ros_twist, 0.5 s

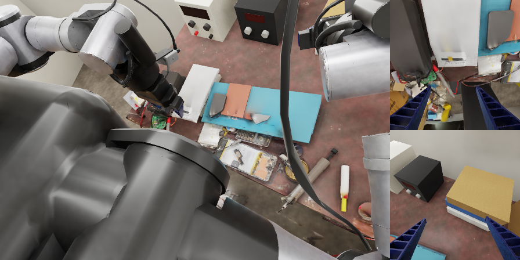R 448 -322 224, 79 21 -57, 27 -96 2, 103. L 251 60 104, 0 -1 -100, -18 -98 1, 78. Camera 16 -334 705, 28 43 -86, 32 -88 -34

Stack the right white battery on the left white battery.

right_twist: {linear: {x: 0.000, y: 0.000, z: 0.000}, angular: {x: 0.00, y: 0.00, z: 0.00}}
right_gripper: {position: 0.103}
left_twist: {linear: {x: -0.038, y: -0.113, z: -0.007}, angular: {x: 0.00, y: -0.01, z: 0.18}}
left_gripper: {position: 0.079}
